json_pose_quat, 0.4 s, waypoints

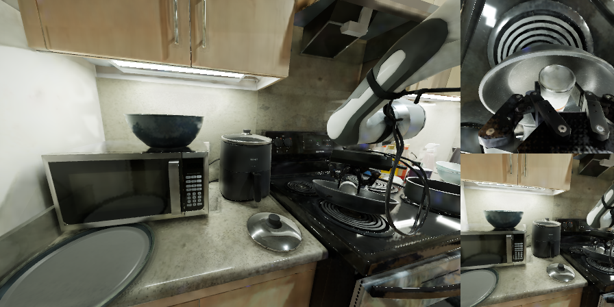R 525 -197 107, 10 -25 -96, 92 38 0, 51. Camera 264 424 335, 88 -43 -21, -43 -90 3
{"arm": {"position": [0.525, -0.197, 0.107], "rotation": [0.113, 0.550, 0.824, -0.075], "gripper": 0.051}}

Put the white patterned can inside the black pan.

{"arm": {"position": [0.522, -0.196, 0.100], "rotation": [0.109, 0.549, 0.825, -0.075], "gripper": 0.011}}
